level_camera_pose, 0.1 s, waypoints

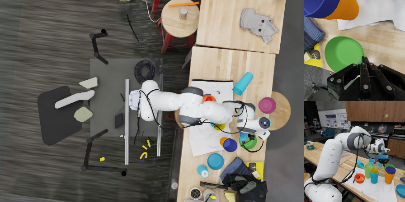R 613 1910 -212, 2 97 -26, -2 26 96, 4. Camera 2015, -2 100 0, 100 2 0
R653978197502597474498526596004

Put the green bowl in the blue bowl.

R654956192502597475490525596000
